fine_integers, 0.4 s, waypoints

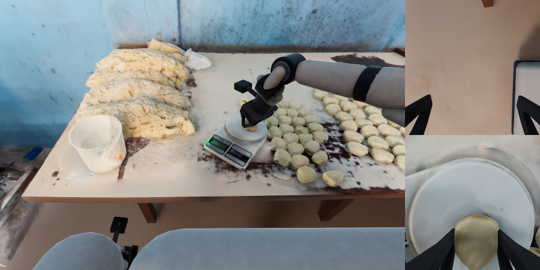R 565 -103 57, 26 18 -95, 58 -82 0, 41. L 238 339 -227, 32 22 -92, -1 -97 -24, 89. Base. Camera 62 60 515, 70 -1 -72, -1 -100 0
56519,-10337,5687,-28678,-9095,-4741,4110,23792,33921,-22719,-28664,790,-4727,8939,0,0,0

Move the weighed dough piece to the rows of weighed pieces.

55966,-10283,7742,-28624,-9231,-4585,3896,23805,33920,-22727,-28662,791,-4728,8939,-2,-1,-5
